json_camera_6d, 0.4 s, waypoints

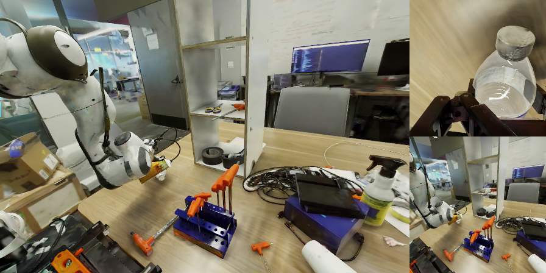R -240 187 901, 19 53 83, -84 52 -14, 56. Camera 553, -8 -91 -42
{"arm": {"position": [-0.240, 0.187, 0.901], "rotation": [0.509, 0.665, -0.546, -0.839, 0.525, -0.143], "gripper": 0.056}}

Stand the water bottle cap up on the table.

{"arm": {"position": [-0.242, 0.188, 0.900], "rotation": [0.505, 0.669, -0.545, -0.842, 0.522, -0.139], "gripper": 0.016}}
